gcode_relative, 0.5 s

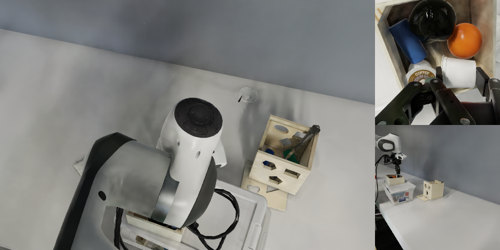R 416 137 187, 8 23 -97, 23 94 25, 46. Camera 146 -2 869, 53 16 -83, 28 -96 -1

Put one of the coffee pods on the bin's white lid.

G91 G1 X-31.4 Y-25.9 Z73.2 A-8.9 B2.3 C-0.5 S5.5
